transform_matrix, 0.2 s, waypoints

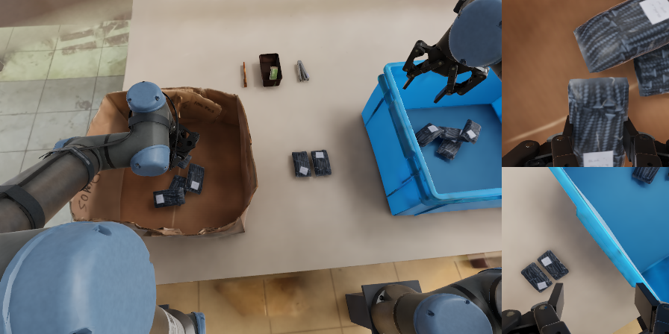R 477 -371 350, -4 1 -100, -60 -80 1, 66. L 504 248 54, 1 2 -100, -84 54 0, 42. Camera 119 55 835, 39 -5 -92, -9 -100 2
right matrix: 0.796 -0.604 -0.038 0.477 -0.604 -0.797 0.011 -0.371 -0.037 0.014 -0.999 0.350; gripper: 0.066
left matrix: -0.542 -0.840 0.013 0.504 -0.840 0.542 0.021 0.248 -0.024 0.001 -1.000 0.054; gripper: 0.042

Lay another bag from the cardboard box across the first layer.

right matrix: 0.796 -0.604 -0.038 0.483 -0.604 -0.797 0.013 -0.380 -0.038 0.013 -0.999 0.343; gripper: 0.065
left matrix: -0.542 -0.840 0.013 0.504 -0.840 0.542 0.021 0.247 -0.025 0.001 -1.000 0.054; gripper: 0.002
